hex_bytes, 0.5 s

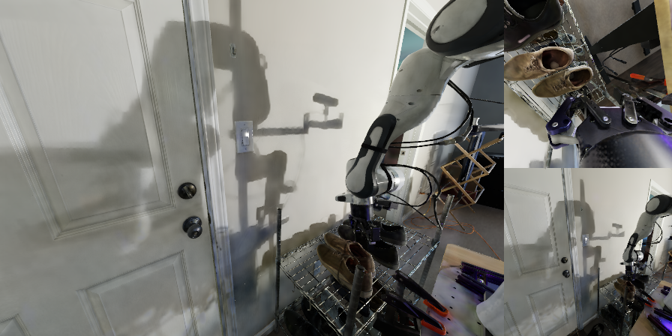R 434 477 531, 6 97 -23, 2 -23 -97, 65. Camera 476, -1 26 96, 100 4 0

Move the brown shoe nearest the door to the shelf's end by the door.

8AB7F59EF7DA828627436
